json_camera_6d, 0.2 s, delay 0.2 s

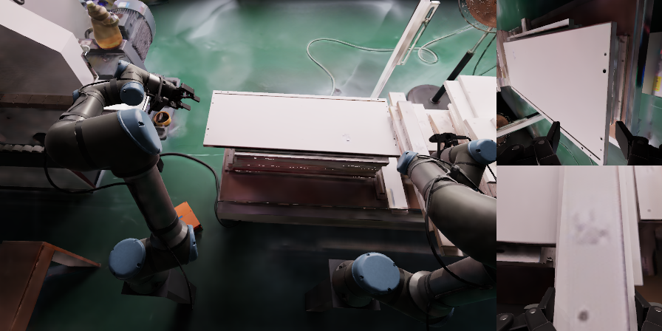R 680 1 1104, 0 12 99, 100 0 0, 82. L -234 -264 1189, 74 28 62, -68 34 66, 69. Camera 1219, -1 -52 -86
{"right": {"position": [0.680, 0.001, 1.104], "rotation": [0.003, -0.993, 0.120, 1.000, 0.002, -0.002], "gripper": 0.082}, "left": {"position": [-0.234, -0.264, 1.189], "rotation": [0.024, 0.900, -0.436, -0.676, 0.336, 0.656], "gripper": 0.069}}

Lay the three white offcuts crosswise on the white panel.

{"right": {"position": [0.593, -0.057, 1.110], "rotation": [-0.272, -0.957, 0.103, 0.955, -0.255, 0.149], "gripper": 0.041}, "left": {"position": [-0.233, -0.264, 1.189], "rotation": [0.025, 0.899, -0.437, -0.677, 0.337, 0.655], "gripper": 0.069}}
